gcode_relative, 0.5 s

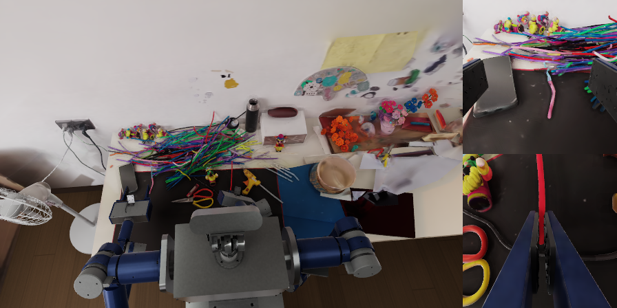R 370 -21 41, 61 18 -77, -19 -91 -36, 3. L 389 397 127, 93 0 -36, 0 -100 0, 86. Camera -140 -11 1285, 50 -2 -86, -8 -100 -2

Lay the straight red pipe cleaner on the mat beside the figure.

T1 G91 G1 X-3.0 Y0.2 Z-7.7 A-0.1 B0.1 C0.1 S0.0
